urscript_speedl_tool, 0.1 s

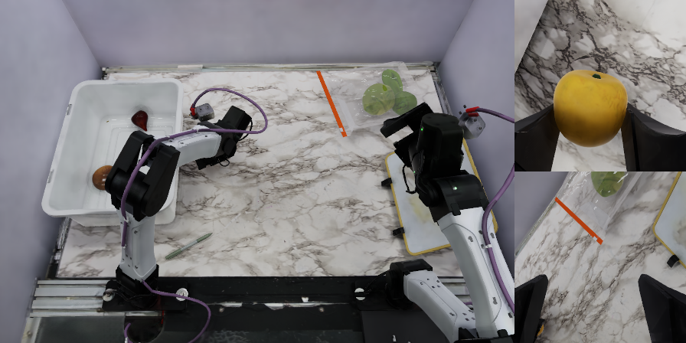R 312 696 481, 21 45 87, 67 58 -46, 91. L -158 933 586, -42 73 54, 85 12 51, 55. Camera 970, -1 87 50, 100 2 0

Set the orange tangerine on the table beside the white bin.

speedl(in_tool([0.004, -0.005, -0.007, 0.01, -0.01, 0.04]), a=5) # right
rq_move(0) # right
speedl(in_tool([0.000, 0.000, 0.000, 0.00, 0.00, 0.00]), a=5) # left
rq_move(129) # left
